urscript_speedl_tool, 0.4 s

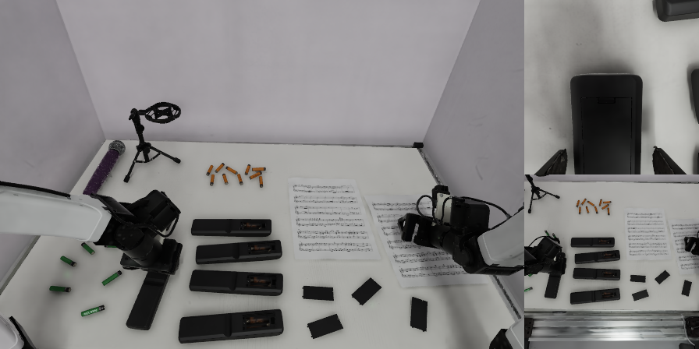R 415 639 549, -4 58 81, -99 -16 6, 94. L -221 647 434, 4 94 33, 99 0 -13, 68. Camera 670, 1 65 76, 100 -2 0

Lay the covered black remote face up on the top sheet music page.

speedl(in_tool([0.000, 0.000, 0.000, 0.00, 0.00, 0.00]), a=5) # right
rq_move(0) # right
speedl(in_tool([0.000, 0.000, 0.000, 0.00, 0.00, 0.00]), a=5) # left
rq_move(71) # left
